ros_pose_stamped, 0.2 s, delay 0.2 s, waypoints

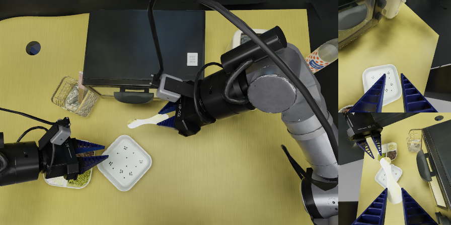R 393 51 275, -13 75 -64, 95 -8 -29, 28. L 312 209 207, 17 -78 -60, -77 -48 42, 30. Camera 302 3 844, 18 5 -98, 1 -100 -5
right_pose: {position: {x: 0.3926, y: 0.0510, z: 0.2746}, orientation: {x: -0.706, y: -0.568, z: -0.204, w: 0.371}}
right_gripper: {position: 0.0282}
left_pose: {position: {x: 0.3121, y: 0.2087, z: 0.2073}, orientation: {x: 0.822, y: -0.354, z: 0.258, w: 0.365}}
left_gripper: {position: 0.0300}

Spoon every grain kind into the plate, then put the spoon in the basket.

right_pose: {position: {x: 0.3535, y: 0.0744, z: 0.2812}, orientation: {x: -0.697, y: -0.568, z: -0.184, w: 0.397}}
right_gripper: {position: 0.0000}
left_pose: {position: {x: 0.3081, y: 0.1925, z: 0.2560}, orientation: {x: 0.811, y: -0.376, z: 0.252, w: 0.370}}
left_gripper: {position: 0.0309}
